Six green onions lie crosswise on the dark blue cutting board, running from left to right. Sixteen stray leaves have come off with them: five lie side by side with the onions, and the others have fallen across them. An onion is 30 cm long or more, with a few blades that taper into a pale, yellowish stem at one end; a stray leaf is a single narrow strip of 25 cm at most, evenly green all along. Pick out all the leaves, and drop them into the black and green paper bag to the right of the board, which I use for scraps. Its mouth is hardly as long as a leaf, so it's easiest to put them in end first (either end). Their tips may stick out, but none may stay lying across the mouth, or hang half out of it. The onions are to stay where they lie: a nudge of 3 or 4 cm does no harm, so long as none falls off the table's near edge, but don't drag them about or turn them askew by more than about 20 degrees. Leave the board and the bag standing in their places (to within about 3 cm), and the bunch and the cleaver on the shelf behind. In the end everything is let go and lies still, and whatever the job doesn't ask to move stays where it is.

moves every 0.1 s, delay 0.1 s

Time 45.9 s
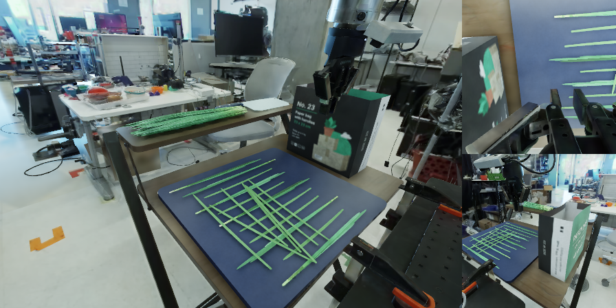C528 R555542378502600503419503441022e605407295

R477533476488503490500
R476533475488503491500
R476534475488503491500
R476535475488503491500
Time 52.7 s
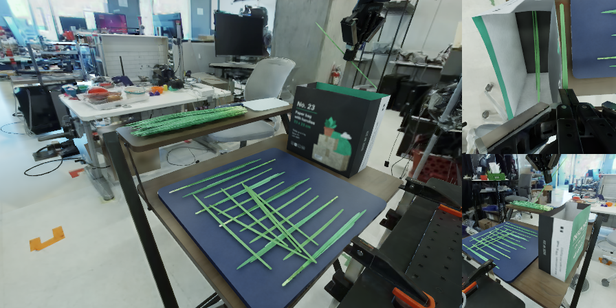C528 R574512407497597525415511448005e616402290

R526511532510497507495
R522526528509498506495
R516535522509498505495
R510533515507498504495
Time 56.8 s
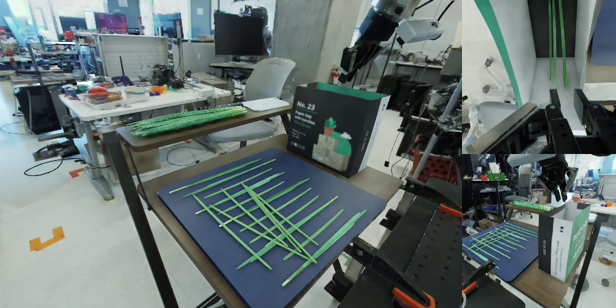C528 R578527415487591538416511446023e614406298

R474501463491502495500
R475505464491502494500
R476509466491502494500
R477511467492502494500
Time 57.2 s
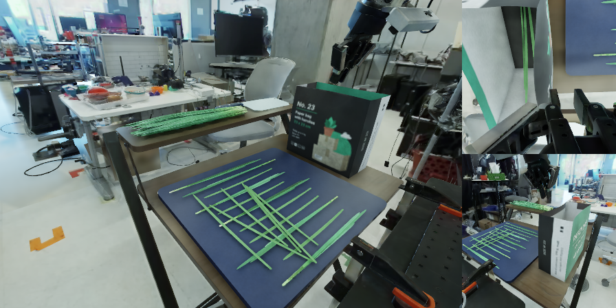C528 R568527404490595530417508444023e612404294

R477512468492502493500
R477513469492502493500
R476515470491502493500
R476516472491502493500
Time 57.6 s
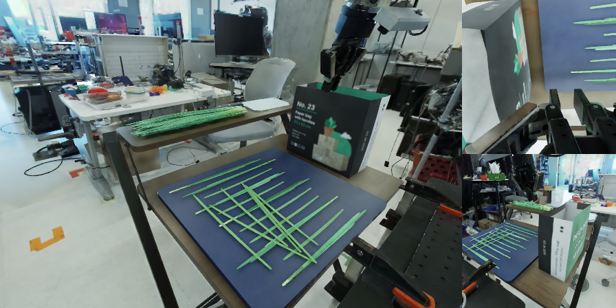C528 R559531392494598520418506443023e610404292

R475518474491502492500
R473520477491502492500
R472523479491502492500
R471525480491502492500
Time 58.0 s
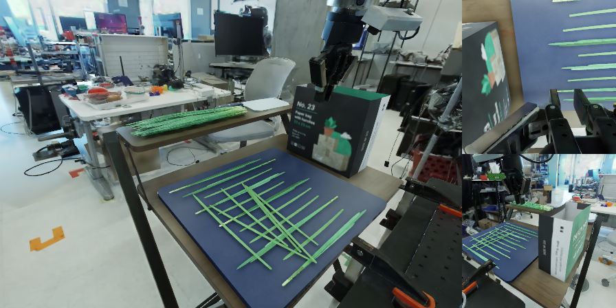C528 R552534382498599511419505442023e607405291

R471526481491502492500
R470527481491502492500
R469528480491503493500
R468528480491503493500
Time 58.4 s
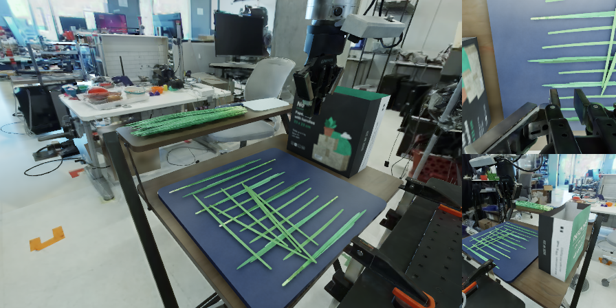C528 R545540373504600502420504441023e602408293

R469529480491503493500
R469530480491503492500
R469531481491503492500
R469532481491503493500
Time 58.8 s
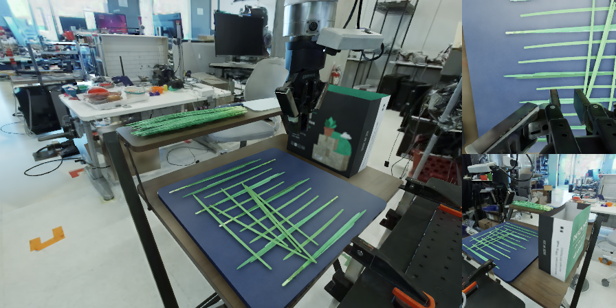C528 R536547364509599492420502440023e595412296

R469533481491503493500
R470534481491503493500
R471534482492503492500
R471535482493503492500
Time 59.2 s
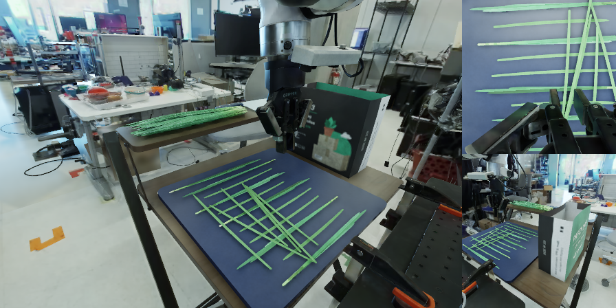C528 R529555355513598483421500439023e588418299

R471537482493503493500
R471538482493503493500
R473540484493503493500
R475542485494502493500
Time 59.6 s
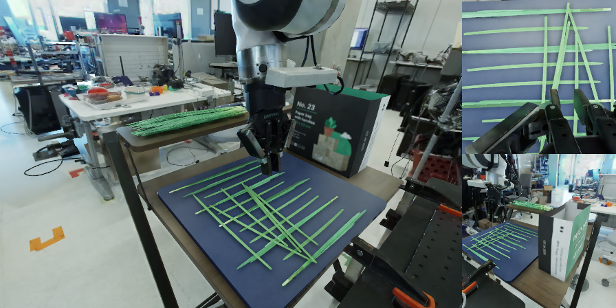C528 R520564346517595474421498439023e581427303

R479544490496503494500
R483543493498503495500
R488534498499503495500
R492531502500503496500
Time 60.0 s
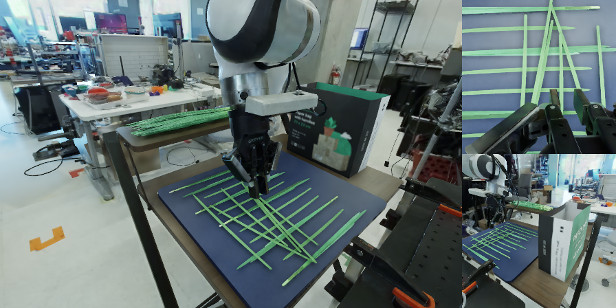C528 R516574342520593470421497439023e576434305

R494527505501503497500
R495526506501503497500
R495521506502503497500
R495521506502503498500
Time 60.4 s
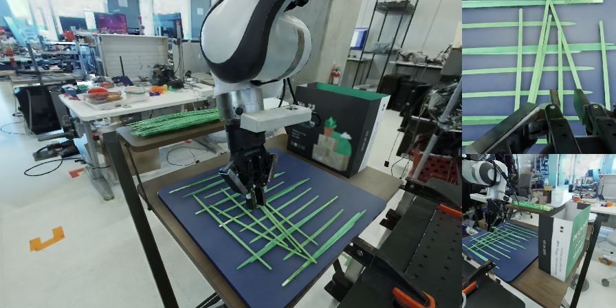C528 R516579341521593469421497439023e574438306

R495520506502503498500
R495520506502503498500
R495519507503503498500
R495519507503503498500
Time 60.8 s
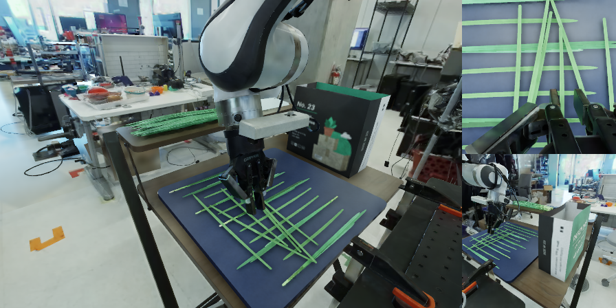C528 R516582341521592468421497439023e573441307

R495519507503503499500
R495518506503503499500
R496517506503503499500
R496514506503503498500
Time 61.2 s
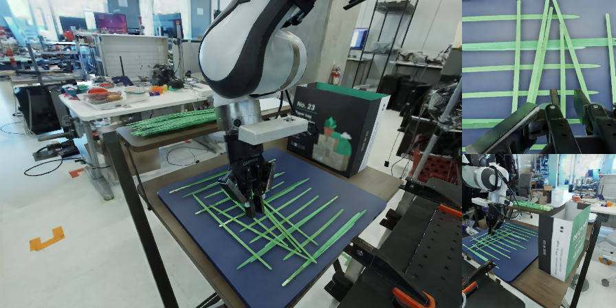C528 R516584341521593469421497439023e572442307

R496512506502503498500
R495511506502503498500
R496511506502503498500
R497511505502503498500
